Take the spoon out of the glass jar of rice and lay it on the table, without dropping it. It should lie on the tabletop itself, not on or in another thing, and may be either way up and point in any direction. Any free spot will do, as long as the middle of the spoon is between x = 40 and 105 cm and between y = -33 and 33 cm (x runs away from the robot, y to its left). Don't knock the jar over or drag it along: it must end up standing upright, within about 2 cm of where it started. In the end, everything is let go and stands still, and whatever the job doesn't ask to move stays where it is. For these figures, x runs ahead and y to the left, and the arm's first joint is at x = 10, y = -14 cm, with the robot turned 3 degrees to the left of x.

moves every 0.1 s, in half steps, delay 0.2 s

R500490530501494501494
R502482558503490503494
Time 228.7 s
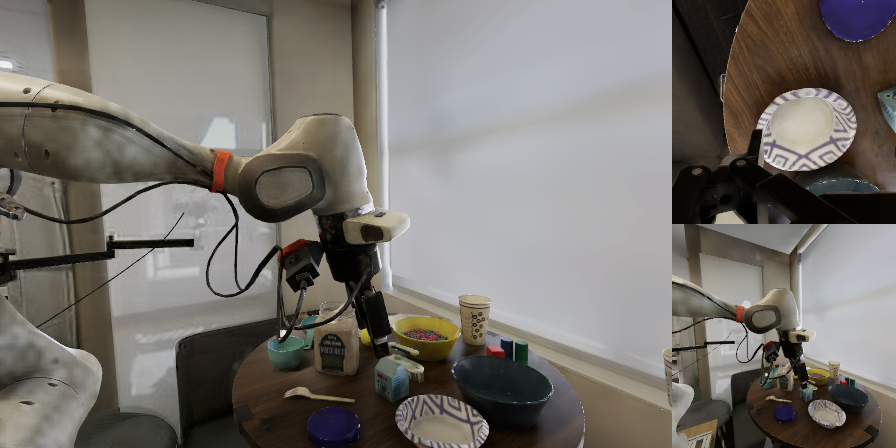C505 R514562382521597512482492598088e383494349

R505472606506480505489
R507466643508474509494
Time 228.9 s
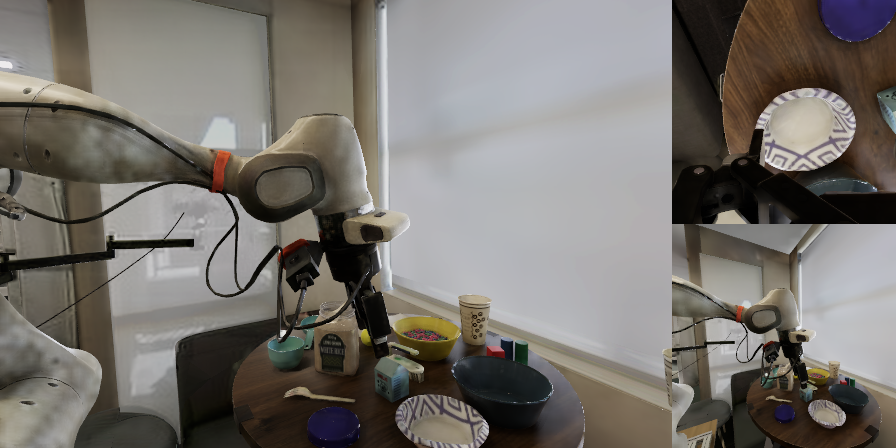C505 R514562384521597512480492598082e383494349

R512466665509470511489
R515472673508470512494
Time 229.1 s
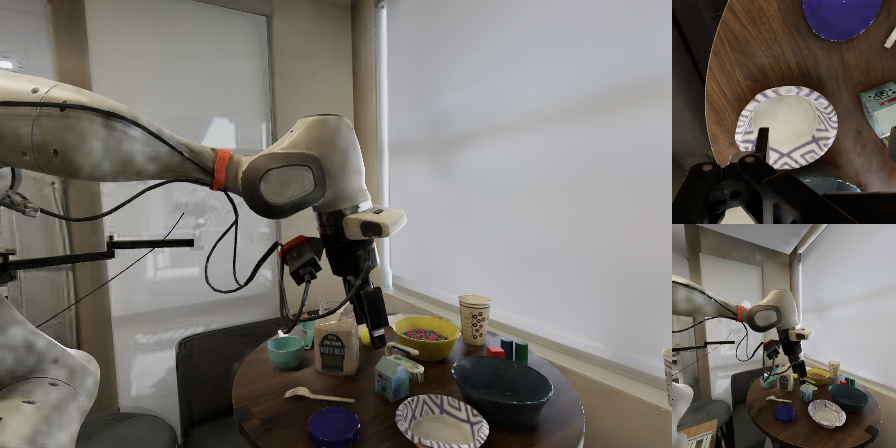C505 R513561390520597514477491597078e384494349

R519478675509468514489
R521482673509468514494
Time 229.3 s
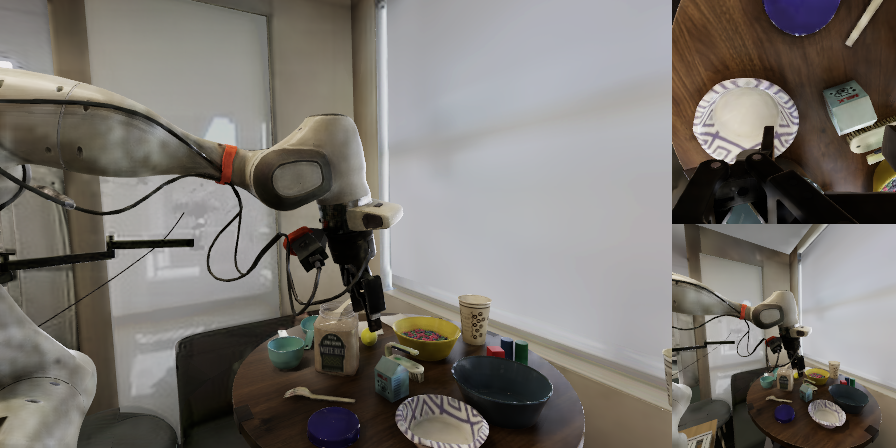C505 R513558405516597518469488594069e390493351

R522484674511466512490
R522486674511466512494
